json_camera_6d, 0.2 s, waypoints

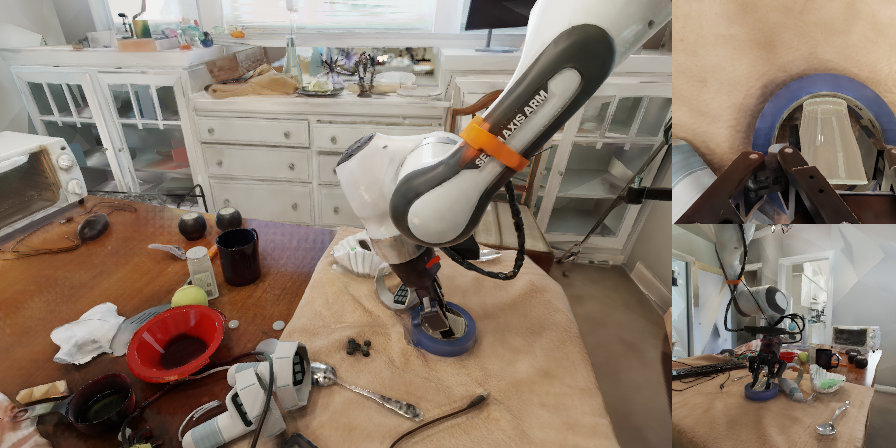R 188 167 642, 48 79 39, -13 51 -85, 46. Camera 507, -1 -86 -51
{"arm": {"position": [0.188, 0.167, 0.642], "rotation": [0.869, -0.356, -0.343, -0.129, 0.507, -0.852], "gripper": 0.046}}

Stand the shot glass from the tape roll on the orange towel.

{"arm": {"position": [0.188, 0.167, 0.642], "rotation": [0.869, -0.355, -0.345, -0.130, 0.508, -0.851], "gripper": 0.006}}
